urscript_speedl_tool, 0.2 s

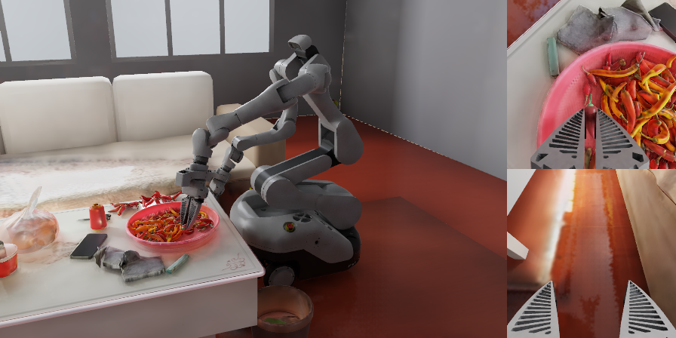R -266 1020 2179, -48 86 -18, -37 -2 93, 119. L -253 776 1507, -21 93 -31, -81 1 59, 16. Base. Camera 836, 0 34 94, 100 0 0

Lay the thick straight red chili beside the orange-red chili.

speedl(in_tool([0.000, 0.000, 0.000, 0.00, 0.00, 0.00]), a=5) # right
rq_move(2) # right
speedl(in_tool([0.007, 0.058, -0.190, 0.00, -0.01, 0.01]), a=5) # left
rq_move(226) # left
set_base([0.000, 0.000, 0.00])
